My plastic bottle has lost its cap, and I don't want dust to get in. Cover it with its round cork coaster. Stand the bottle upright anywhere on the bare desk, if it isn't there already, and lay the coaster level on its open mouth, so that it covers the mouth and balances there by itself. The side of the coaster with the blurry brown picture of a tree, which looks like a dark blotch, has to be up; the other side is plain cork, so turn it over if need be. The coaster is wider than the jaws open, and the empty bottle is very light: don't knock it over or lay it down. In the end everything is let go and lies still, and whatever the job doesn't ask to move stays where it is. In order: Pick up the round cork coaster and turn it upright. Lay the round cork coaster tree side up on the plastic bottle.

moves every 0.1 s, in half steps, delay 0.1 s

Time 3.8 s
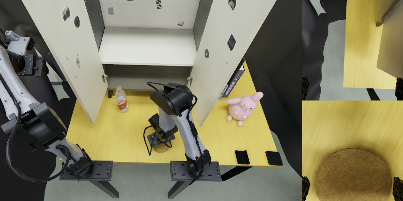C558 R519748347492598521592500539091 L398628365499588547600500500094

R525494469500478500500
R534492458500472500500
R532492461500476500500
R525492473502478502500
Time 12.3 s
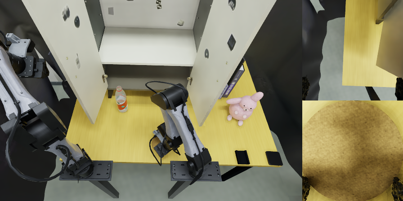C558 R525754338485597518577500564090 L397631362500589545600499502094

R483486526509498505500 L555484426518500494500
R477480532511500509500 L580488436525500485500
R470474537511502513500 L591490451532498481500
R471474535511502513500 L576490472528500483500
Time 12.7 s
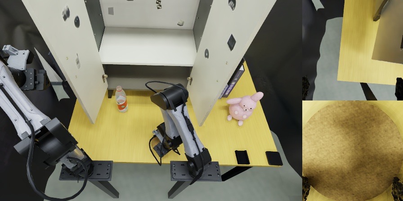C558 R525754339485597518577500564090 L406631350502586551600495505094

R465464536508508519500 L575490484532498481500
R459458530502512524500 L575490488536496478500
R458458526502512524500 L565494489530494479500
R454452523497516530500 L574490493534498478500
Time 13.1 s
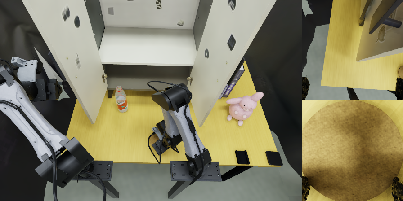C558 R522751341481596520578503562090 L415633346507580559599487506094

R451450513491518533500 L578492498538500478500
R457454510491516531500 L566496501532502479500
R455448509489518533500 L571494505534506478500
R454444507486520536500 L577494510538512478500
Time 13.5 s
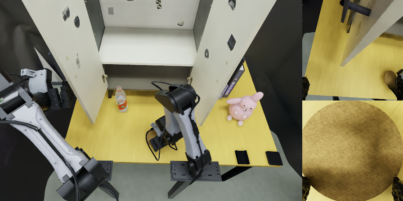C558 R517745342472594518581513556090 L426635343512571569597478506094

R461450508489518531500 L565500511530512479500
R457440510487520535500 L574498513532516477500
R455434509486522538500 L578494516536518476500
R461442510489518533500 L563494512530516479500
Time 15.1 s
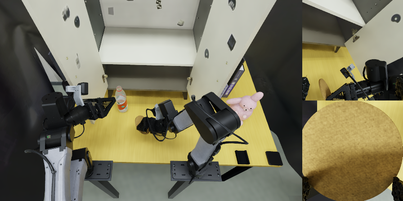C558 R497709345429570511570570509090 L466644347569526568564434461094

R471396529494512539500 L542470498505524473500
R473390529490514541500 L542468500503524472500
R479402526494510537500 L538472500502522476500
R479390528494510539500 L538476500498522476500
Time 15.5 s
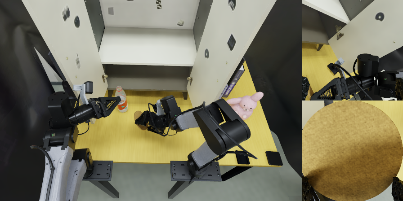C558 R495699346422561512561579497090 L472644347578518560550425456094

R483384526492510539500 L536472498497524474500
R484392524493508535500 L532476497498522478500
R488384525494508537500 L532478497494522477500
R490382523490508539500 L534476497494524477500
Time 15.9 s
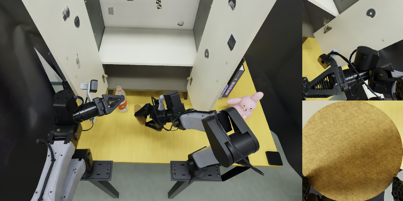C558 R493688349416552514550585487089 L476644348585513551537417458094

R494394521493508535500 L530476495496522478500
R496384522494508537500 L528482497492522479500
R500376522492508539500 L526480497490522479500
R502388522495506535500 L524480496492520483500
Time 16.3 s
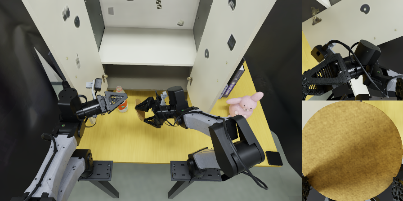C558 R493678350411543515538589475089 L480644349590508543525410464094

R508382521493506535500 L520484498488518481500
R514380521489504535500 L518488498486520481500
R514390519493504531500 L516488498488518483500
R518384516493504533500 L514494501484518483500
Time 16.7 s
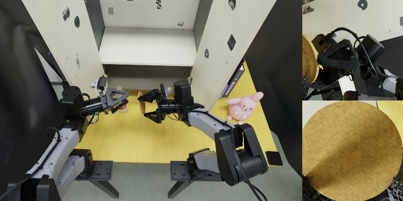C558 R495667354407533518525590463089 L483645350593504536514405474094

R521386512491502533500 L514492501484518483500
R521394512495502531500 L514488497489518487500
R519394512497500528500 L518488496491516489500
R517402506501498526500 L521486494495514490500
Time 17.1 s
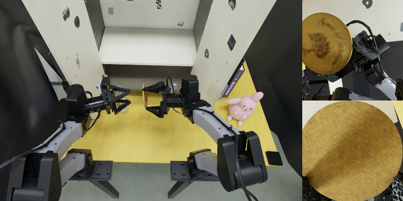C558 R499657356405525520512587452089 L485648353596502530506401488094

R517404508504500524500 L522488496495512490500
R513414505510498519500 L516488496497510492500
R508422503516496517500 L518486496501506494500
R508428503520496514500 L521486494506506495500
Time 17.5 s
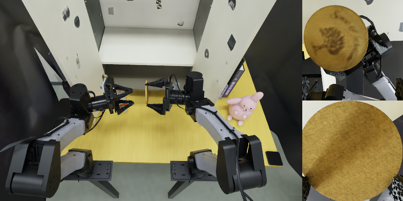C558 R500651357404519520504582442089 L487649353597500525502400495094

R508432503521498512500 L523488494506504497500
R508432503523498512500 L520490500506500497500
R508430503525498512500 L517490504506496497500
R506434503527496509500 L517490506506496499500
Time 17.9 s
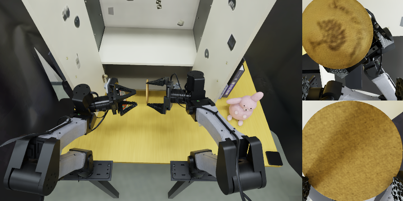C558 R501650357404518521502579439089 L491648351598500520501400495094

R504436504529496509500 L517490508506496499500
R504440504529496509500 L513490509506496499500
R504444502529496507500 L507490509506494499500
R504444502529496507500 L503488510508494499500
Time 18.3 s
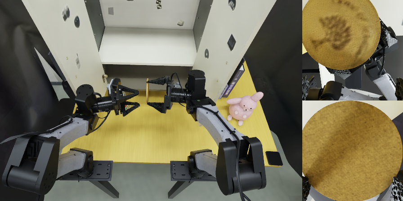C558 R501649358404518521501579439089 L493649351598500520501400495094

R504446502529496507500 L501486508508496499500
R504450502527496507500 L501486508508496499500
R502464502521498506500 L503486506508496499500
R500478502514498503500 L503486506508498499500
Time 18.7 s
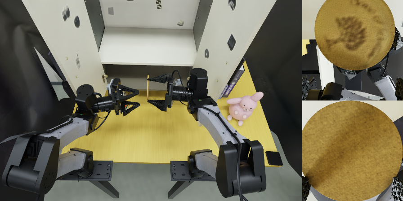C558 R502644358403514521500584446089 L493649351598500522501400495094

R500490502508500501500 L500488504508498499500
R500496502 L500488504508500499500
L500488502506500499500
L500488502506500499500
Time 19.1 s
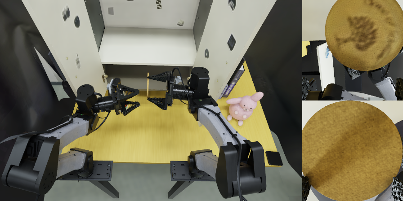C558 R502641358403511520499587450089 L493649352597500522501400495094

R502504502 L500490502
R500504502 L500492500
R500504502 L500494500
R500504500 L500496500
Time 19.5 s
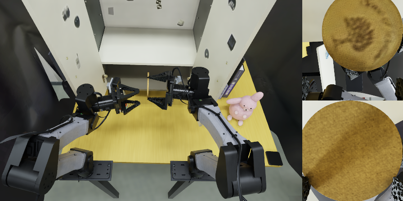C558 R502641358403511521499587450089 L493648352597499522501400493094

R500504500
R500504500
R500504500
R500504500 L504498500
R500506502 L508496501
R500504502 L519492504
R500504500 L525490508
R500504502 L521496510
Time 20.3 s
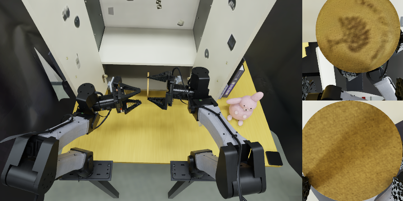C558 R502641358403511521499587451089 L496645352598498521500400490094

R500504502 L519504512
R500504502 L518510514492496503500
R500504502 L520512514492496503500
R500504502 L518512514492496503500
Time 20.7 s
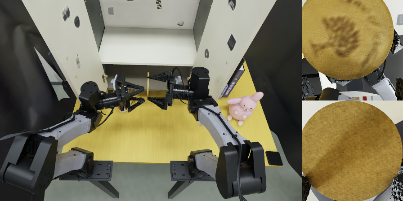C558 R502641358403511521499587451089 L499643352598497521499401488094

R500504502 L516516515490496503500
R500504500 L515518513488498503500
R500504500 L517518510488498503500
R500504500 L513520509488498503500
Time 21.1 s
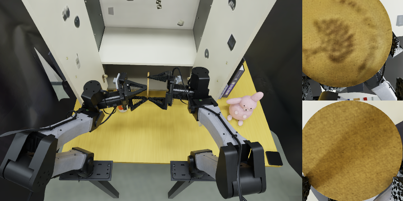C558 R502641358403511521499587451089 L501642353598497522499401488094

R500504500 L507522509490498503500
L503520510490498503500
L503520508490498503500
L503518506492498503500
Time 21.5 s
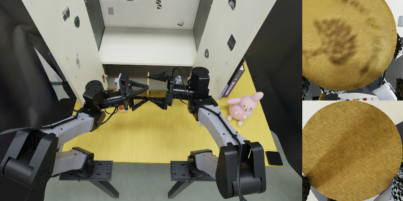C558 R502641358403511521499587451089 L502643353598497522500401488094

L503516506492500503500
L502516504492500503500
L502512502492500503500
L500508500
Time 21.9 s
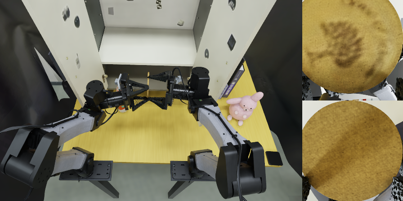C558 R502641358403511521499587451089 L502644354597498523500400490094

L500506500
L500504500
hold
hold
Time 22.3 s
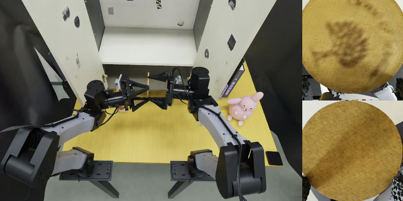C558 R502641358403511521499587451089 L502645354597499523501400492094

hold
hold
hold
L500498500
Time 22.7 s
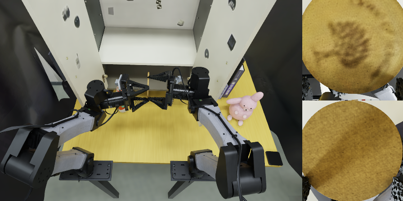C558 R502641358403511521499587450089 L502645354597500523501400493094

L500498502
L501496506
L501496512
L502498516
L502504516
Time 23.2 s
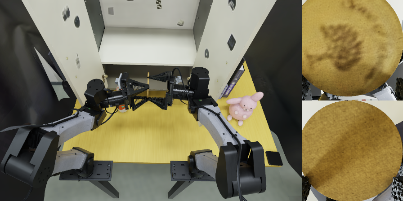C558 R502642358403511521499587450089 L503644355597499523501400492094

L501504512
L501500508
L500500504
hold
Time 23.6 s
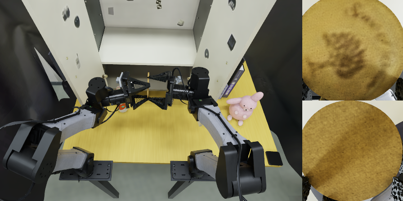C558 R502642358403511521499587450089 L503644357597500523502400493094

hold
hold
hold
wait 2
L498496502
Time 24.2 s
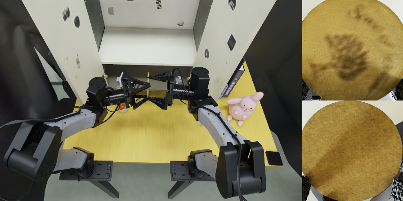C558 R502642358403511521499587450089 L503645357597500523502400494094

L498496500
L498496500
L498496500504502500495
L500498498502502500495
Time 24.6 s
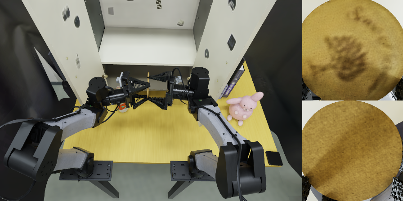C558 R502642358403511521499587450089 L503645357597500523502400493093

L500496498502500500492
L500494498504500500492
L500496498502500500492
L500496498502500500495
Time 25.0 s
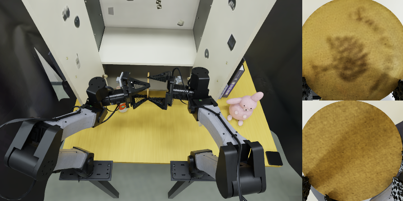C558 R502642358403511521499587450089 L503645357597500523502400494089

L500496498502500500506
L500496498
L500494498
L500496498
L500496498
L500496498
L500496498
L500496498
L500496498
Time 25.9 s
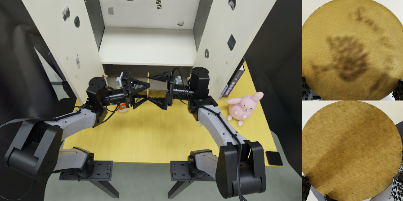C558 R502642358403511521499587450089 L503645357597500523502400494089

hold
hold
hold
hold
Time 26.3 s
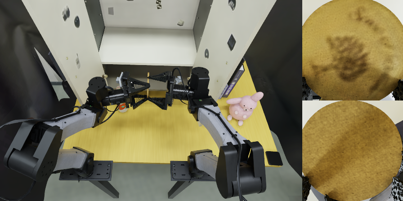C558 R502642358403511521499587450089 L503645357597500523502400494089

hold
R502500500500500500514
R502500500500500500505
hold
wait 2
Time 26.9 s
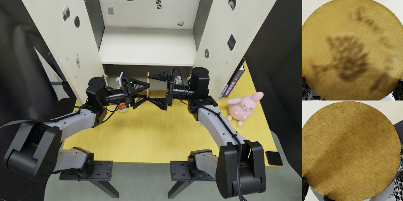C558 R502641358403511521499587450093 L503645357597500523502400493089

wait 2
R504500498
R508498495
R511496493
R517494486
R520488480
R533480471506496499500 L500508502
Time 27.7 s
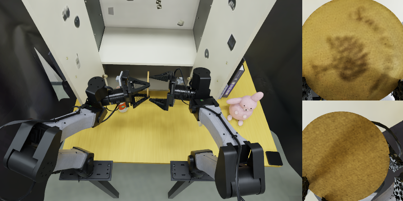C558 R504643358403513523499585447093 L503643357597499523501400490089

R545474465508494499500 L500512502
R539472470511494491500 L494512501
R523468474517494484500 L488512501
R506474475519494474500 L480520504494498505500
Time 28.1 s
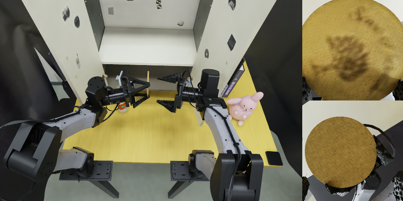C558 R512641357405517527501585448093 L503643357597499523501401490089

R496488480519498468500 L475530509493498509500
R497496488520504462500 L483556516492494521500
R495496494522506458500 L492584525487492533500
R500492502524506455500 L499602532484488542500
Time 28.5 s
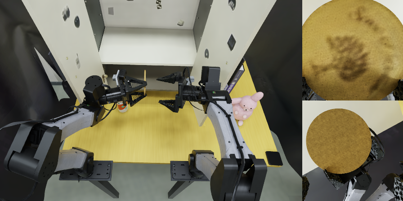C558 R512641355408528527512587452093 L500645360597502525505401488089

R505488508526508455500 L500614540483484546500
R511488511525506453500 L498628544479482550500
R517492512523506453500 L498634540477482553500
R520490516523504451500 L495626535479484554500
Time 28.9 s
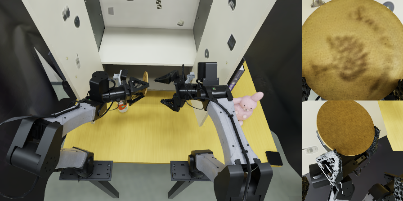C558 R512641355416544533529586458093 L500655366593519532524403489089

R522492518521504452500 L491618529481486554500
R520494518518504456500 L486610523479490554500
R522494516518502460500 L484606518480492556500
R518492514515502468500 L481604514478492559500
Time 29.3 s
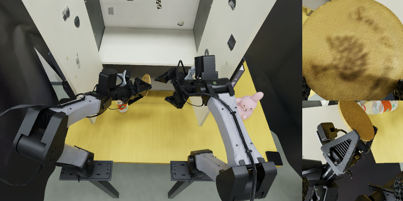C558 R515641357429560538548580463093 L500667373583542537547412494089

R513490513514500475500 L481602508476494559500
R507486509512500483500 L476600504474494559500
R503482508513498489500 L472598501474494559500
R501478506512498495500 L468594497474494559500
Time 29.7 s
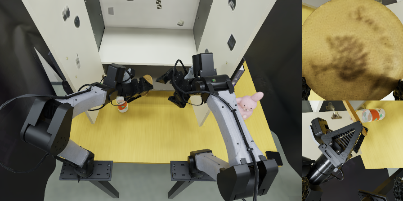C558 R516643358435565539554576463093 L500673378572559538564423497089

R499476506512498497500 L465588493474494561500
R497474506512498497500 L463584492472494561500
R497478506510498499500 L461582490472496561500
R498484504508498499500 L457582488470496561500
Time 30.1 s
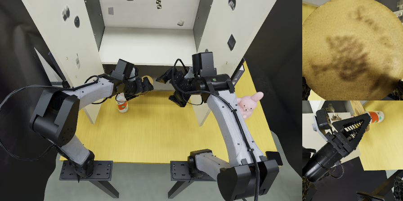C558 R516641359436565541556576466093 L499678382553576536582442501089

R500494502 L454582485470496563500
R500496502 L452580481470496563500
R500496502 L451576477472496563500
R500496502 L453568471475496551500
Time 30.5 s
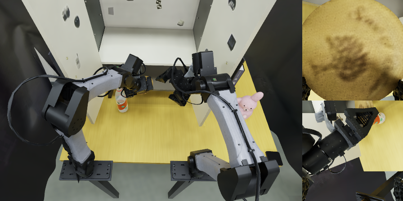C558 R516641359436565541556576467093 L497683385537587533591460504089

R500496502 L451564471475496549500
R498496502 L453560471475496547500
R498496502 L457558476475496547500
R500496502 L457558472475496547500
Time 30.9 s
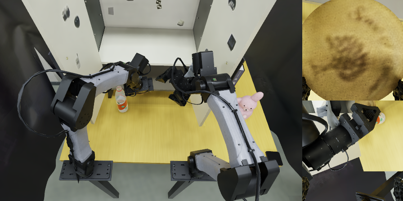C558 R516641359436565541556576467093 L495686387522593531597475506089

R498496502 L455558468475496547500
R500496502 L454554466476496543500
R500496502 L456548466478498538500
R498496502 L458546464477498534500
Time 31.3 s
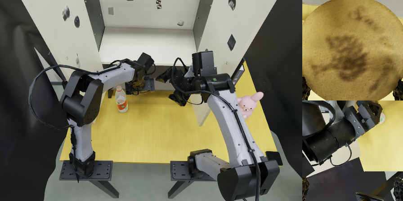C558 R516641359436565541556576467093 L494688388510595529599487507089

L462542466479498528500
L464540463480498524500
L468540463480498522500
L468540463480498522500
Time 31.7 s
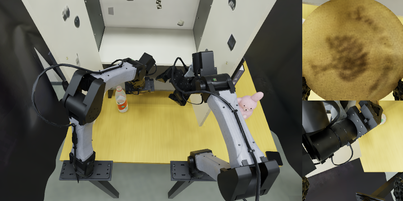C558 R516640359436565542556576468093 L493689389505596529599492508089

L470538463480498520500
L472534465482498518500
L479522472487498513500
L484510482491498509500
